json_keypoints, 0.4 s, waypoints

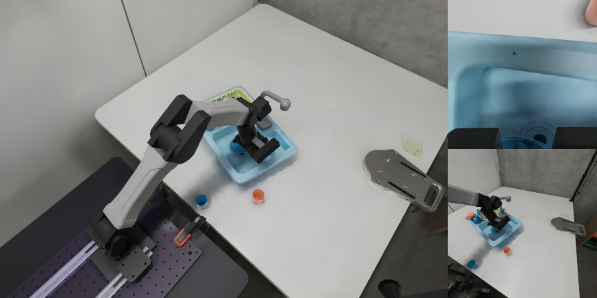R 524 -29 76, 16 -21 -96, -96 18 -20, 13. Camera 65 -321 897, 40 36 -84, 66 -75 0
{"arm": {"points": [505.6, -3.8, 192.2, 540.4, -32.3, 79.7, 508.3, -26.3, 73.2]}}

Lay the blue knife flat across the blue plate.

{"arm": {"points": [507.1, -3.9, 191.3, 539.5, -32.0, 78.3, 512.0, -26.9, 72.8]}}
